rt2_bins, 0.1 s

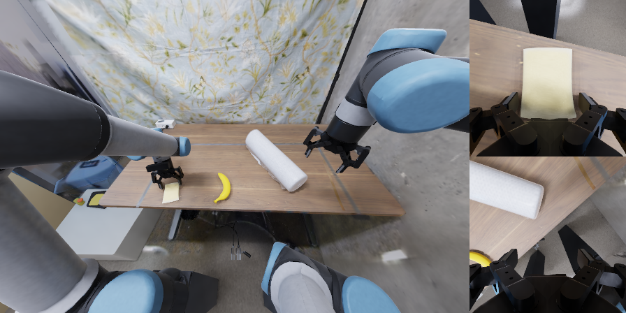R 323 -247 310, 0 1 -100, -68 -73 -1, 85. L 406 373 21, -41 -10 -90, -24 97 0, 85. Camera 37 15 630, 69 3 -72, 3 -100 -2

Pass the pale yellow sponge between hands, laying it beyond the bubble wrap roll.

0 128 128 128 128 128 128 0 128 128 128 128 128 128 0
